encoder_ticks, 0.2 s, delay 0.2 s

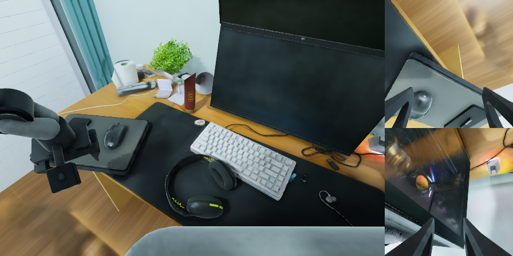R joints -39 158 -30 -128 -16 -41 -39, 274 -511 377, 14 -48 -87, 83 53 -16, 32. L joints -94 88 -100 -110 -36 -40 -47, 331 328 155, 11 4 -99, -45 89 -1, 76. Torso joints 560. Base. Camera 64 59 533, 72 0 -70, 0 -100 0
1602,3845,1707,594,1869,1576,1609,32,981,3044,910,791,1640,1598,1517,76,560,0,0,2048

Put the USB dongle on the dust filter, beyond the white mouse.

1633,3843,1725,569,1812,1534,1668,32,981,3044,910,791,1640,1598,1517,76,560,0,0,2048
